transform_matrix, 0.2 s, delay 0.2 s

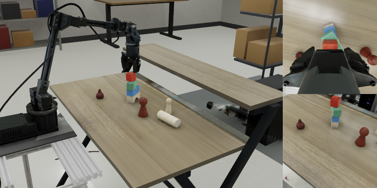R 363 64 140, 1 1 -100, 25 -97 0, 51. Camera -170 -907 498, 47 79 -39, 86 -51 1
matrix: 0.969 0.248 0.011 0.363 0.247 -0.969 0.008 0.064 0.012 -0.005 -1.000 0.140; gripper: 0.051

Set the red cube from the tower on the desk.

matrix: 0.965 0.263 0.010 0.364 0.263 -0.965 0.006 0.064 0.011 -0.003 -1.000 0.131
